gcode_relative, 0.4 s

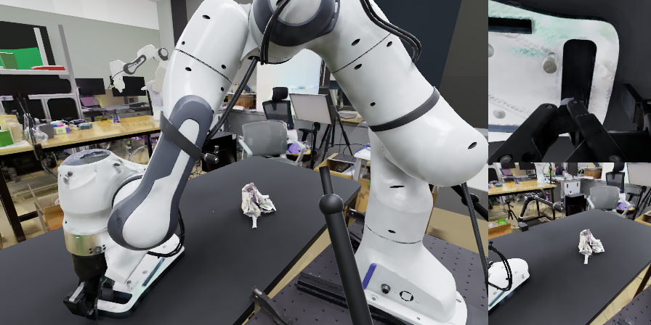R 396 497 24, 12 9 -99, -62 79 0, 40. Camera -94 534 485, 68 -65 -33, -69 -72 0

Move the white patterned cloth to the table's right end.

G91 G1 X-11.0 Y-9.9 Z69.8 A0.1 B0.4 C-0.2 S74.0
